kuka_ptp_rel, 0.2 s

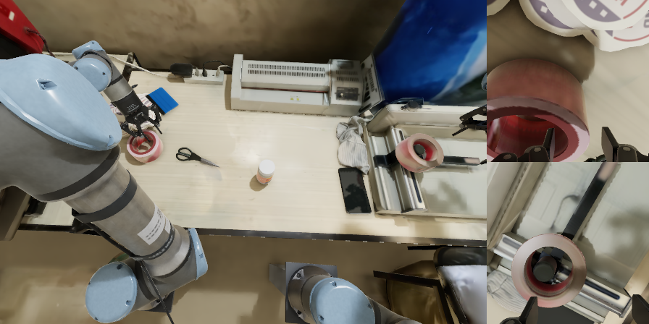R joints -117 -92 -98 -80 91 31, 391 -596 260, 1 1 -100, -85 -52 -2, 88. L joints -60 -114 -101 -85 82 -14, 477 328 53, -35 -36 -86, 71 -70 0, 48. Camera 101 -28 766, 38 2 -92, 7 -100 1

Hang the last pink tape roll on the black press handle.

R: GRIP(87.4)
L: PTP_REL {A1 0.01, A2 -0.19, A3 -0.10, A4 0.29, A5 0.00, A6 0.01}
